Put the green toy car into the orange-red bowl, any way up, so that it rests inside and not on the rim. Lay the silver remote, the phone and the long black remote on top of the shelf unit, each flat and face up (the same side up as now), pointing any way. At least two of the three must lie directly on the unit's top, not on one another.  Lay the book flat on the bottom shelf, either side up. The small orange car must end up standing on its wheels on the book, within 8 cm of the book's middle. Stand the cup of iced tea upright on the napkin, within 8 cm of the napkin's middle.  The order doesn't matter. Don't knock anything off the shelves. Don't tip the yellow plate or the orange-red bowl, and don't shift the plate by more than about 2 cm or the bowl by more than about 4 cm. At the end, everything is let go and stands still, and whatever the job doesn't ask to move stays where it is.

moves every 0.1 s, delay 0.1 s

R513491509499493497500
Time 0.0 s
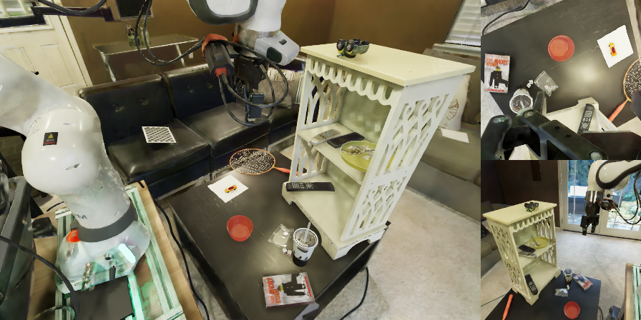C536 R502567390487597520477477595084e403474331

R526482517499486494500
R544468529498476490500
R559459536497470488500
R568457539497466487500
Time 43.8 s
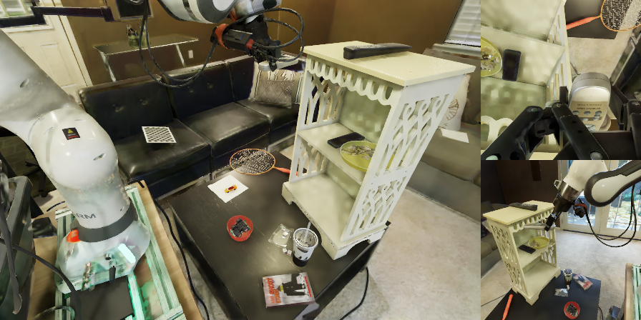C536 R523542441538584538432497574042e415472337

R555432526499507497490
R573448534498508498490
R592472540497509498490
R606491545496510499490
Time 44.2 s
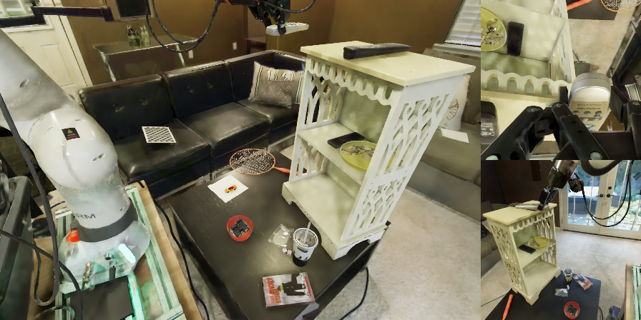C536 R530523445540583539435496576042e418472339

R610509546495510500490
R611520546495510500490
R599527542496509500490
R587529537497508500490
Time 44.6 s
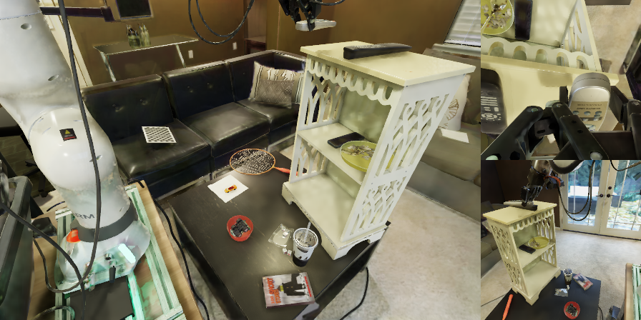C536 R554525456542584534440497580042e436474355

R567527528497507499490
R552523520498506499490
R537518512498505498490
R527514506499504498490
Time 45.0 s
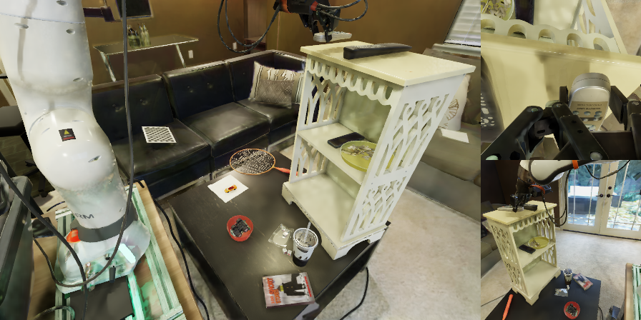C536 R569534464541585531442498582042e450480367

R521511503499504498490
R519510501499503497490
R518508501499503497490
R518509501500503497490
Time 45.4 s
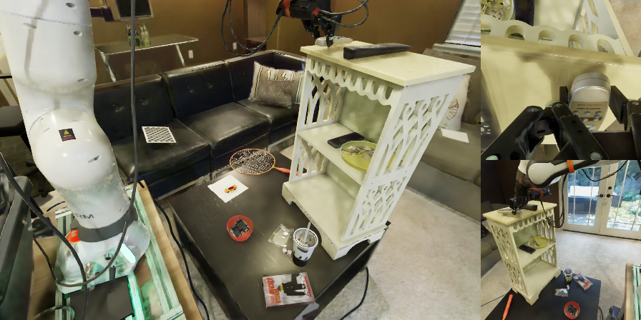C536 R571537464541586531443498582042e452481368

R518508501500503497490
R517507501500503496490
R517506501500503496490
R517505501500503496490
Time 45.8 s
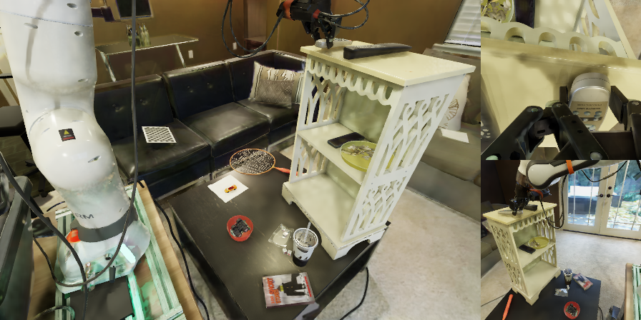C536 R571538464541586530443498582042e452482369

R516505501500503496490
R516504501500503496490
R514504502500503497490
R510503502
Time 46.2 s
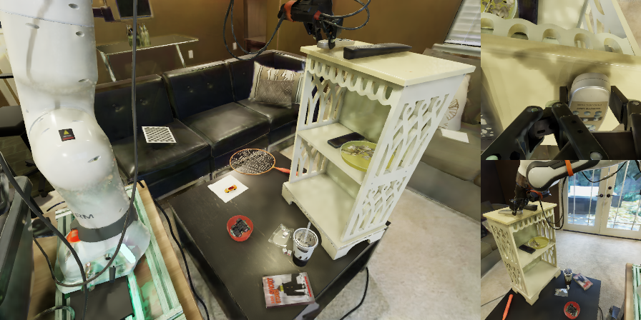C536 R574539464544585529445500583042e453482369

R506500503
R503497503
R501497502
R499498501
